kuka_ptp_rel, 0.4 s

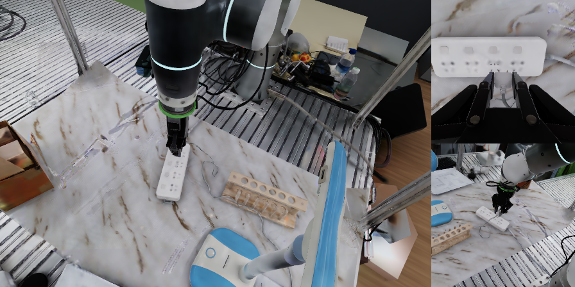R joints 11 -15 -3 125 1 50 73, 506 -44 93, 0 1 -100, -92 -40 0, 24. Camera 850 205 692, -57 -22 -79, -49 86 12

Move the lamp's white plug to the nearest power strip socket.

PTP_REL {A1 -0.47, A2 -1.50, A3 -0.08, A4 2.81, A5 0.11, A6 4.83, A7 -0.64}
GRIP(0.0)
